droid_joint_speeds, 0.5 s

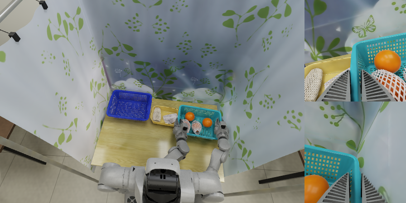R joints -67 2 30 -124 -20 -38 30, 528 -496 110, 86 -22 -46, -12 -96 24, 26. L joints 55 -15 53 -97 0 44 52, 505 -157 109, 89 -1 -46, -12 -97 -21, 24. Camera -88 44 1333, 52 2 -85, 6 -100 2

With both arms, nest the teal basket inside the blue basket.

[0.00, -0.01, 0.01, -0.01, 0.00, -0.01, 0.02, 1.00, 0.03, -0.03, -0.01, -0.01, 0.07, 0.01, -0.04, 1.00]
